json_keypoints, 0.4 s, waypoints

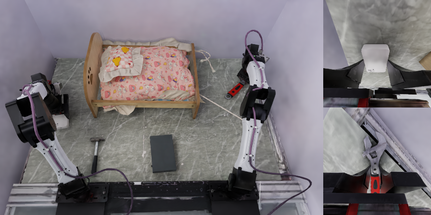R 574 -476 20, 36 -41 -84, -73 -68 2, 24. L 349 468 21, 19 3 -98, 17 -98 0, 70. Camera -173 19 969, 52 -3 -86, -2 -100 3
{"right": {"points": [529.9, -427.5, 120.7, 589.6, -461.3, 19.9, 557.5, -491.4, 20.5]}, "left": {"points": [325.9, 463.7, 138.8, 357.0, 423.6, 21.1, 341.4, 512.0, 21.1]}}

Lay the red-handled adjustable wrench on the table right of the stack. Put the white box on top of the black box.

{"right": {"points": [526.5, -423.5, 129.0, 577.9, -464.3, 28.0, 563.5, -478.1, 28.2]}, "left": {"points": [322.6, 462.0, 145.0, 351.2, 430.7, 27.2, 338.7, 501.5, 27.2]}}
